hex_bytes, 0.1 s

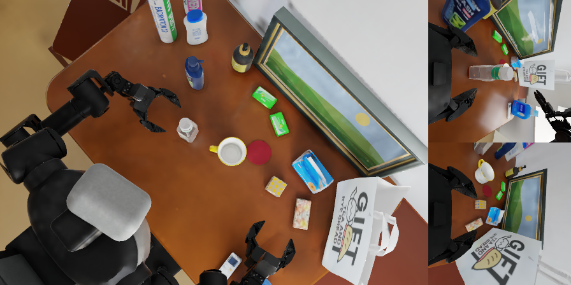R 195 1313 -86, 47 58 66, 83 -3 -56, 92. L -143 1412 277, 75 51 -42, -50 0 -87, 92. Camera 1530, 0 99 14, 100 0 0

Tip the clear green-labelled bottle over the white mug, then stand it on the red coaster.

8008008008008008000008348138987F5810805112
